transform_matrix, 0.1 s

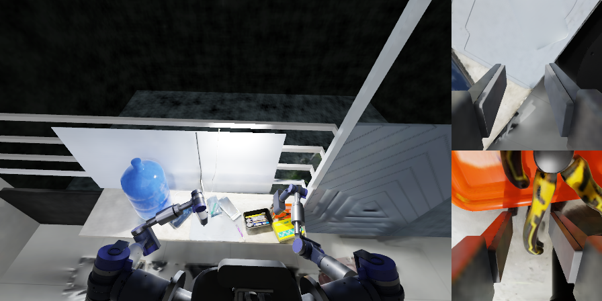R 595 -274 25, 3 23 -97, -100 9 -1, 29. L 436 222 162, 0 1 -100, -84 -55 -1, 30. Camera -116 64 1354, 70 1 -71, 3 -100 1
right matrix: -0.082 -0.996 0.026 0.595 -0.969 0.086 0.231 -0.274 -0.232 -0.006 -0.973 0.025; gripper: 0.029
left matrix: 0.546 -0.838 0.004 0.436 -0.838 -0.546 0.007 0.222 -0.004 -0.007 -1.000 0.162; gripper: 0.030

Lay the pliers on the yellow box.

right gripper: 0.028
